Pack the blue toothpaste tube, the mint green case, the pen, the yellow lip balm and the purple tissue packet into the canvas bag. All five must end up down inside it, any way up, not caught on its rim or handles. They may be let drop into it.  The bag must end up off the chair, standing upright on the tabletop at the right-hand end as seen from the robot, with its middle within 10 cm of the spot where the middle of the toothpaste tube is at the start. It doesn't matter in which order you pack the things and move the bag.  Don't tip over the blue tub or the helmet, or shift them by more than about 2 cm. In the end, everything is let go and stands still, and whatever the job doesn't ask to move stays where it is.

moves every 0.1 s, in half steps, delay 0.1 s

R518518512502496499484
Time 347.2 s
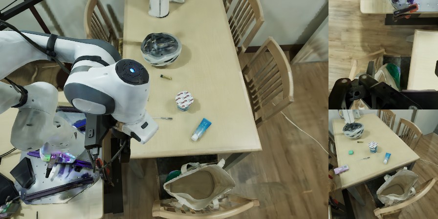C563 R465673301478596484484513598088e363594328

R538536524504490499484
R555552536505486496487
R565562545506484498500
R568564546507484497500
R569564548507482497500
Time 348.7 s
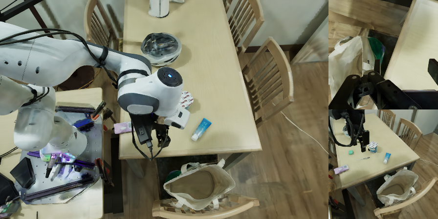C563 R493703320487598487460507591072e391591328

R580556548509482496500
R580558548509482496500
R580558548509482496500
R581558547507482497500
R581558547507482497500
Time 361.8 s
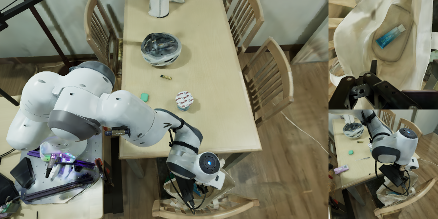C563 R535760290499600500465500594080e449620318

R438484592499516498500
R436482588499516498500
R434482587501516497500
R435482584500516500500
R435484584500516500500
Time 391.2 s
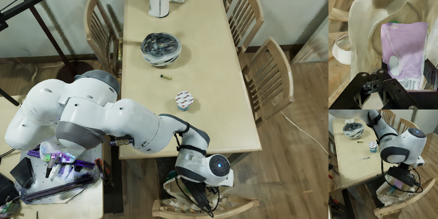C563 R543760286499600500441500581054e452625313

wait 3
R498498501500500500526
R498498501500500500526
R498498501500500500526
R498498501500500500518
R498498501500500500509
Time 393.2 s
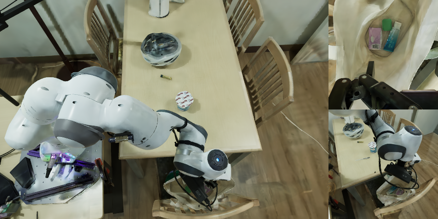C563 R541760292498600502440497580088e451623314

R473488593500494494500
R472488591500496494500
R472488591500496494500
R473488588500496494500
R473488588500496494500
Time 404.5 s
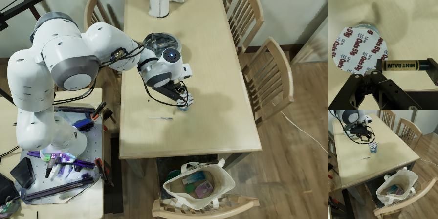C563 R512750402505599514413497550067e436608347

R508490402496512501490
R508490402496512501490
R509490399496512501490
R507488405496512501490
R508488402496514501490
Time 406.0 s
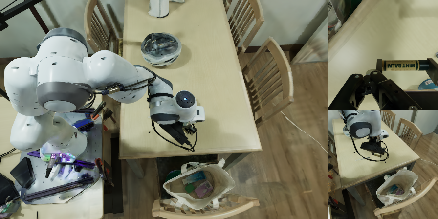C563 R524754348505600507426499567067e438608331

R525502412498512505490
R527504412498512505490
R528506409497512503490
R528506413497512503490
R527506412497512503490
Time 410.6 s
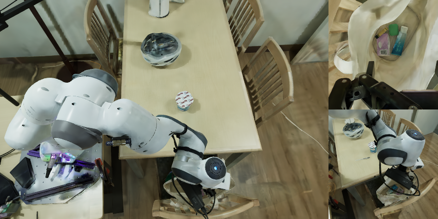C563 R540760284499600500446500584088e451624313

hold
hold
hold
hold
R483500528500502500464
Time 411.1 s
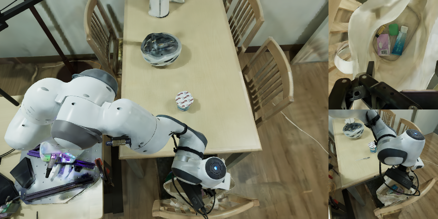C563 R540760284499600500446500584088e450623313

R470498555500506500464
R460498577500508500467
R456496589499512498478
R452494590499516496488
R452494584498518494500
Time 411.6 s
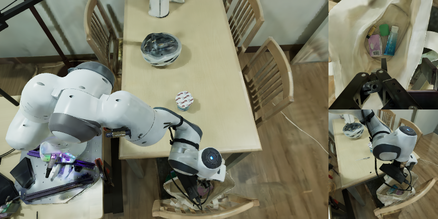C563 R535760295497600501450498587054e449620317

R450492580498518494500
R450492580498518494500
R451492578499518496500
R452492580499520496500
R453492581498520494500
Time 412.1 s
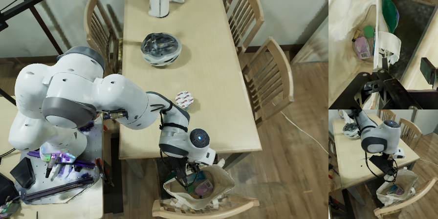C563 R527760311497600501461498592052e444614324

R454494579498520494500
R455494581498520494500
R453494581500520494500
R456492578500520494500
R456492578500520494500
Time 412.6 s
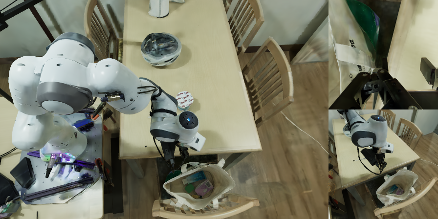C563 R518759327497600500473499596052e440610331

R457492580499520496500
R458492579499518496500
R459492581500518494500
R459492581500518494500
R460492578500520494500
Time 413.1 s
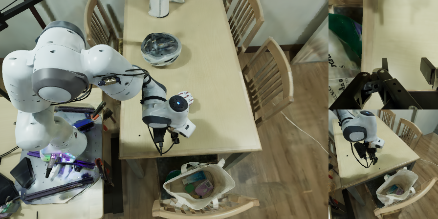C563 R510759343497600500485499599052e435606338

R460494578500520494500
R459494581500520494500
R460496578500518496500
R461500580500518496500
R465504579500518496500
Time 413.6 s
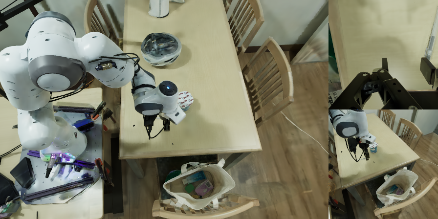C563 R501758358497600500498500600052e431604344

R467506574500518494500
R477506555500514494500
R484514541500510496500
R490520530500506496500
R495524526500504496500
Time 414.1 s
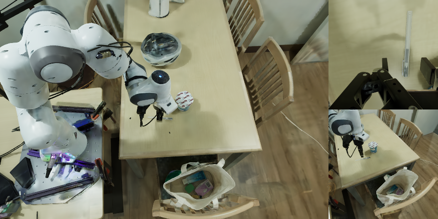C563 R494760370498600500507501600052e428604349

R497528525500504496500
R499530524
R502530521
R504528520
R504528520
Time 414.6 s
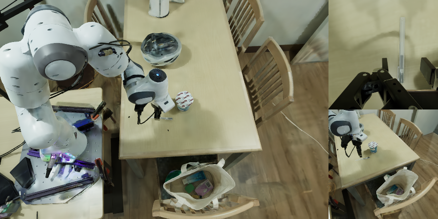C563 R492762373498600499510501600052e429605351

R504526522502502495500
R506524519
R507520517
R506518515
R507514512
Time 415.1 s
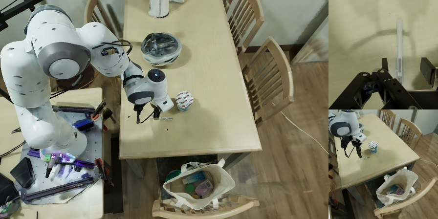C563 R491764375499600499511501599052e430606352

R507514512
R507514512
R507514512
R506512510
R505510507
R506506504
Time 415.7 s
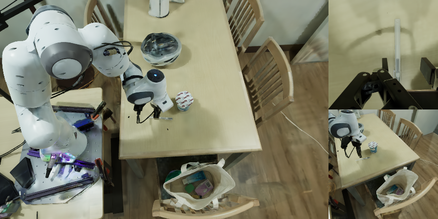C563 R492765376500600500511500599052e431607353

R505500502
R507498501
R505498502
hold
hold
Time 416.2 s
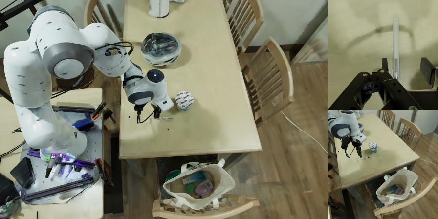C563 R492766377501600500511500599052e432607353

hold
hold
R503522492499496503500
R510546487499490503500
R510560487499490503500
R512568491500490500500
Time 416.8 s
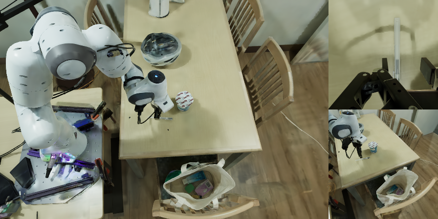C563 R492768376500600500510500599052e433609354

R509556496500492500500
R508542499499494498500
R509524501
R509512501501494497500
R507504501501494497500
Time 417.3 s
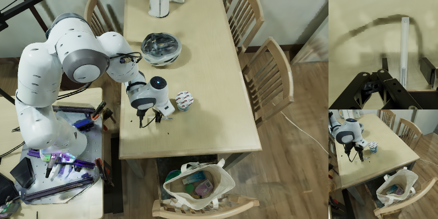C563 R493777375499600500509501600052e440615356

R504500500
R504498499501494497460
R504498499501494497460
R503498497501494497460
R503498497499496498461
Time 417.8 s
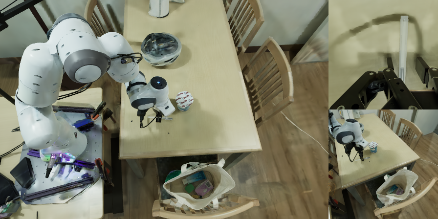C563 R494777375499600500508500600034e440616356

R501500497500498500471
R499500498500500500481
R499500498500500500491
R499500498500500500491
R497500499500500500491
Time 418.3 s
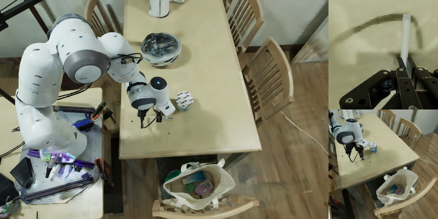C563 R494777375499600500506500600009e440615355

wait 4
R497470499
R499442498
R503414490
R503392481
R508390460499496503491
R510394444499492503491
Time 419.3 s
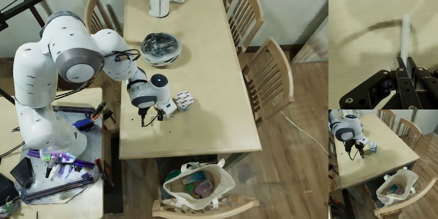C563 R496770375501600501507499600009e437611353

R515416425497490503491
R521434414497490503491
R526454408497488503491
R529468406497488503491
R531478406497488503491
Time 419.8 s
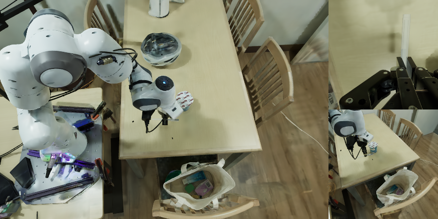C563 R502758362501600502502498600009e430604345

R534484409497488503491
R540488413497488503491
R545492413497488503491
R547496414497488503491
R549500413495488504491
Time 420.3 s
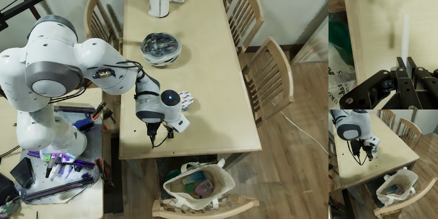C563 R508756346502600502496498600009e432604339

R551504413496488506491
R551506413496488506491
R553506412498488505491
R552506410497488503491
R552506410497488503491
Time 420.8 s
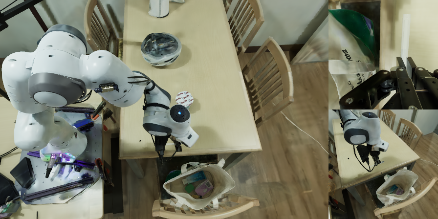C563 R516757330502600501490499599009e436607333

R553506412498488505491
R554506414498488505491
R556506413498488505491
R555506411498488505491
R553506412498488505491
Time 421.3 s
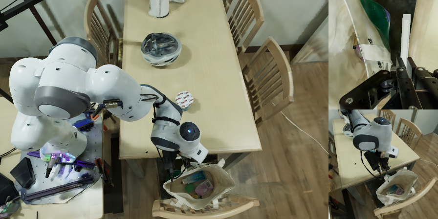C563 R524758313502600501483499599009e441611327

R555506411498488505491
R555506411498488505491
R553506416498488505491
R548506427498490505491
R542506438498492505491
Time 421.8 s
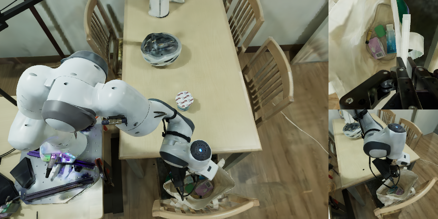C563 R532759297501600501477500597009e446616321

R531504459498494505491
R528502467498494505491
R523500471498494505491
R521498472500494504491
R519496473499494503491
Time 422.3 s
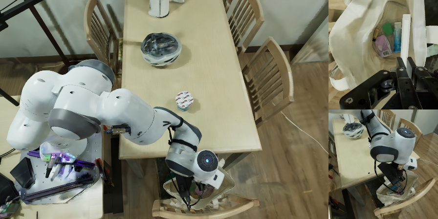C563 R536760290501600501475500597009e449620318

R517496474499496503491
R516496476
R517496478498496505491
R516496481498496505491
R514496486498496505491
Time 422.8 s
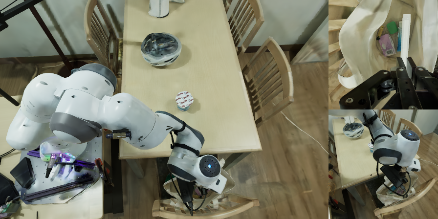C563 R538760286502600501473500596009e450622316

R511498489
R508496493
R506496493
R506494493
R504494494
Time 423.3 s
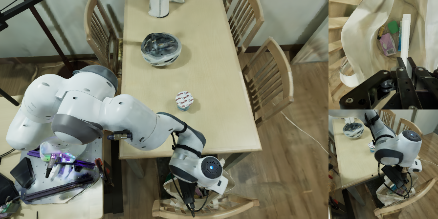C563 R539761285501600501473500596009e451623315

R504494494
R504498494
hold
hold
hold
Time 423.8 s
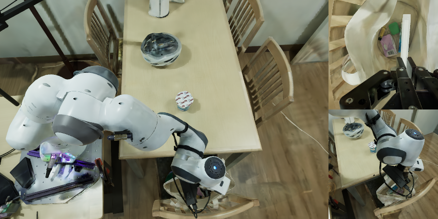C563 R540760284500600500471500596009e451623315

hold
hold
hold
hold
hold
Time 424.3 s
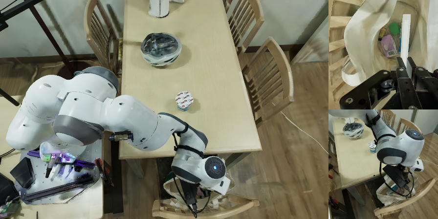C563 R540760284499600500472500596009e451624315

hold
R498498501500500500526
R498498501500500500526
R498498501500500500525
R498498501500500500515
R498498501500500500506
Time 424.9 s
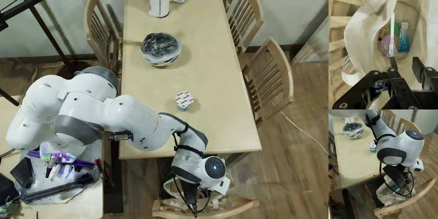C563 R540760284499600500472500596033e451624315

hold
hold
hold
hold
hold
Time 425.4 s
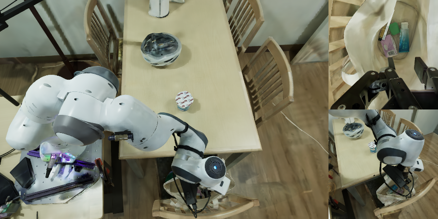C563 R540760284499600500472500596036e451624315

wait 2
R499498530500500500513
R498498555502500499513
R498498570500500500510
R494498556
R492496549
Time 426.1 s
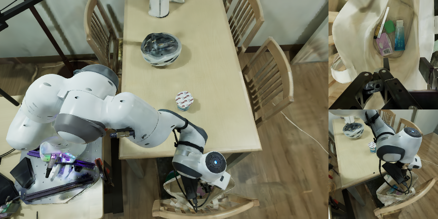C563 R541760291499600501472499596049e451623317

R492496540
R490496534
R491498532
R493498526
R494498524
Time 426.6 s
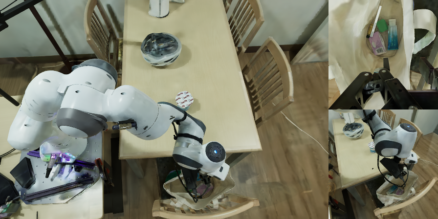C563 R540760298498600501472499596049e451622320

R496498521
R495498519
R495498519
R495498515
R496498510
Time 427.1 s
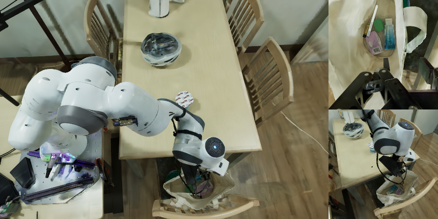C563 R540760302498600501472499596049e451622322

R496498506
R496498501
R496500500
R496500500
hold
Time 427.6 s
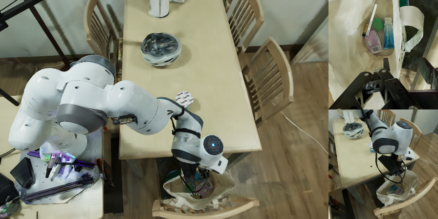C563 R540760303499600500472499596049e451621322

hold
hold
R500500496
hold
hold
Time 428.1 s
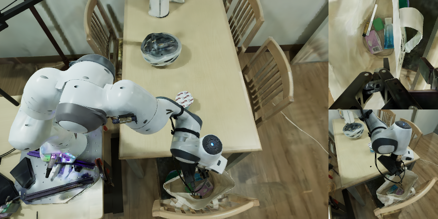C563 R539760303499600500472500596049e450621323

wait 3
R503530501
R503560501502502499500
R503560501
R504574500
R507578501
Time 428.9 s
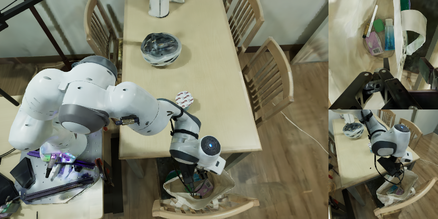C563 R539764303499600499472501596049e452623322

R512566502
R514556503
R519538503
R521526504
R521518504
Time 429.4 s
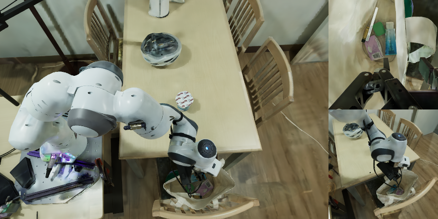C563 R537773302499600499472501596049e455627322

R521516504
R519516505504502499460
R517516506504502499460
R516516507504502499460
R510512504504502499465
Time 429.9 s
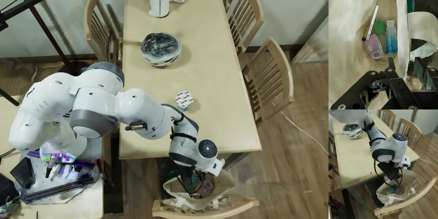C563 R539774303499600499472501596030e456628322

R507508501504502499475
R504502499502500499485
R501500502502500499489
R499500503500498500489
R497500503500498500489
